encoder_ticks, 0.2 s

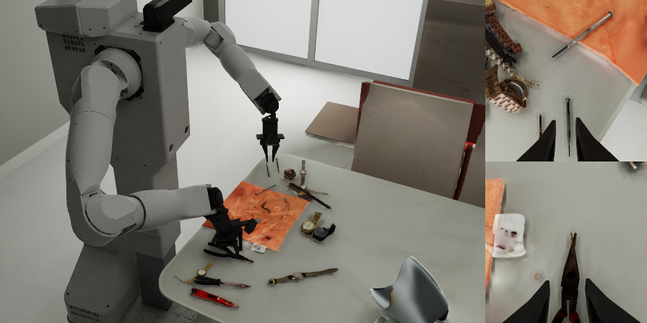R joints -56 -61 102 121 -109 -7 -59, 417 -184 22, 43 2 -90, 5 -100 0, 34. L joints -4 71 -27 -122 17 47 41, 369 281 72, 13 -31 -94, -92 -39 0, 19. Camera 910 -1437 1292, -29 77 -56, 93 35 0
1412,1354,3203,3428,803,1969,1372,34,2001,2861,1738,658,2239,2580,2509,19

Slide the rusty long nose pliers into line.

1411,1352,3203,3430,803,1965,1381,35,2001,2861,1738,658,2239,2580,2509,20
